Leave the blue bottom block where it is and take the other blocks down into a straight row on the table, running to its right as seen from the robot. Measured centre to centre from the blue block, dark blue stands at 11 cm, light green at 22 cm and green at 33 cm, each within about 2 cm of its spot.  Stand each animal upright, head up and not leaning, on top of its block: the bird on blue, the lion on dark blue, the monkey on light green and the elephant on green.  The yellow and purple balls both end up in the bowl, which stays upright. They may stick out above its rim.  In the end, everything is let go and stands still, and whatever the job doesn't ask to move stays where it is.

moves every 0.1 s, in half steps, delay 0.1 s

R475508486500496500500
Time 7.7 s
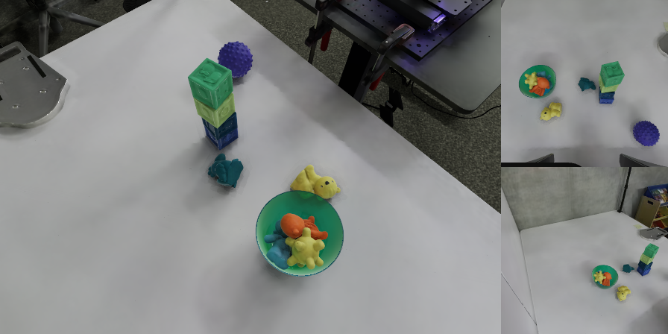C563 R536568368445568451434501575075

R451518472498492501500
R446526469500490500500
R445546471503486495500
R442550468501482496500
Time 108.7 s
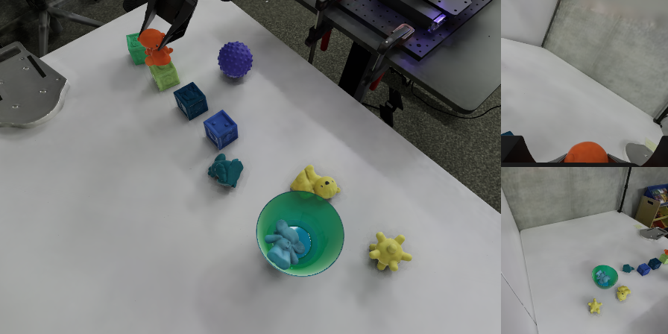C563 R446624388462498407418454534042

R492516508
R494514507
R496508507
R497500505
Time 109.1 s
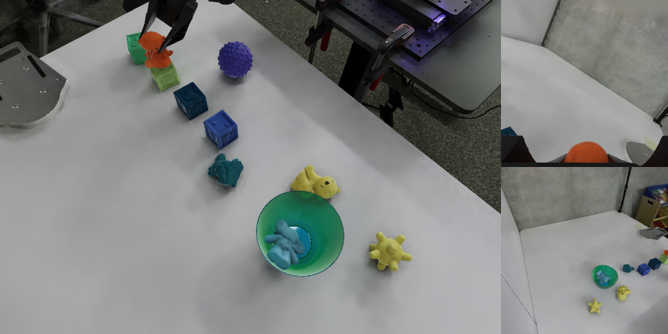C563 R446626388462498407419453534042

R497496503
R498496501
hold
hold
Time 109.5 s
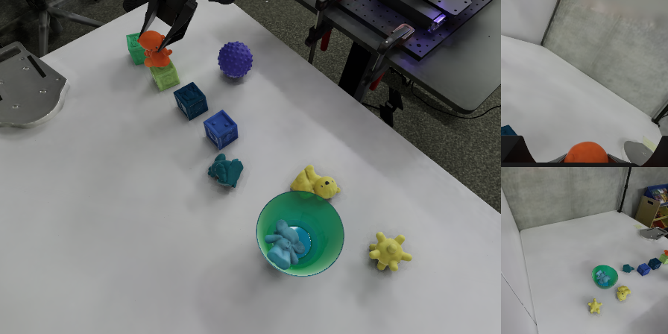C563 R445626389462498408419452534042

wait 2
R500510500499500504500
R502516500501500506500
R502520499
R504524499
R502520500
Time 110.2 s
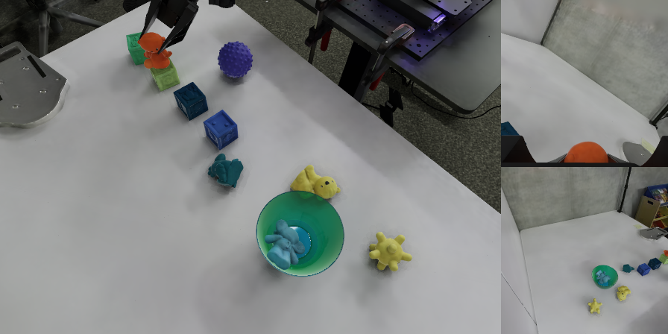C563 R445628389462497408421450534042

R500518500
R500516500
R500514500
R500512500
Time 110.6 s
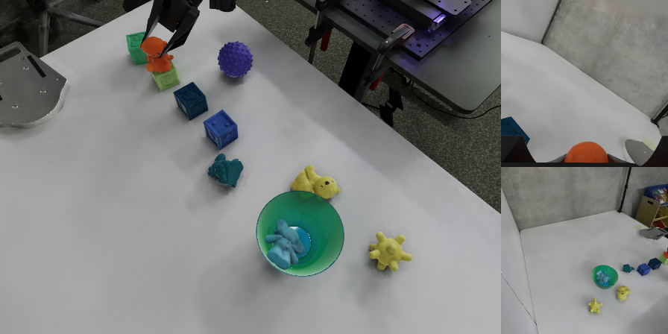C563 R445630389462497408421450534042

R500510500
R500508500
R500506500
R502508500
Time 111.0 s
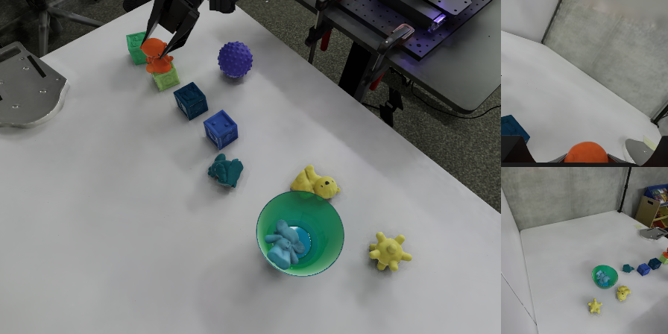C563 R445631389462497407421449534042

R502506500
R502506500
R502506500
R502506500
R502506500
R502506500
R502506500
R502504500
R500504500
R500504500
R500504500
R500504500
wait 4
R502502499500500500524
R502502499500500498524
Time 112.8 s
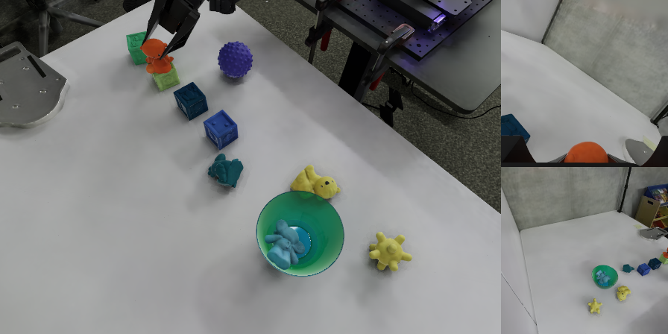C563 R445631389462496407421449534045

R502502499500500498517
R500494498
R500492498
R500492498
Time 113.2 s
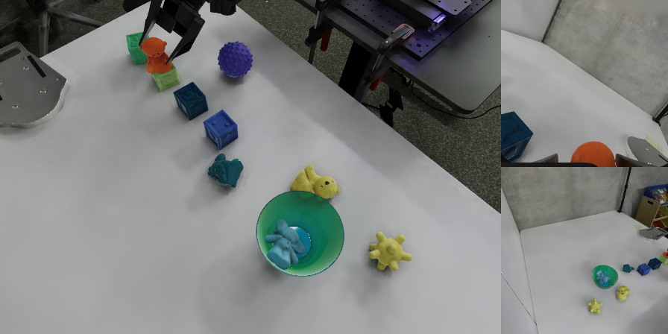C563 R445633389462497407420450534065

R501484502
R505476505499500504500
R513470515
R517462523
R520456529
R522452530
